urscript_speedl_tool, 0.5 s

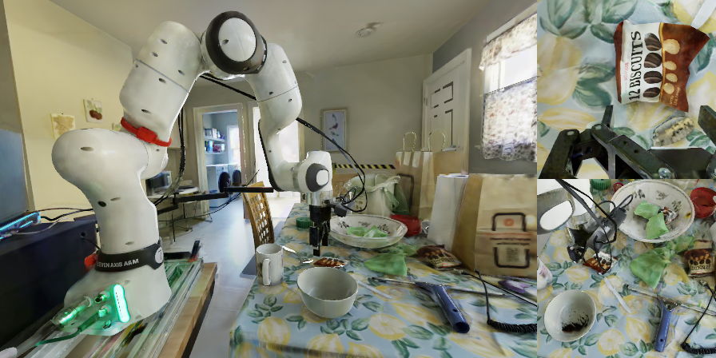R 169 331 726, 0 100 0, -52 0 -85, 88. Camera 377, 0 9 100, 100 5 0

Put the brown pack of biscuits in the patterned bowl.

speedl(in_tool([0.002, -0.004, 0.036, 0.00, 0.00, 0.00]), a=5)
rq_move(0)
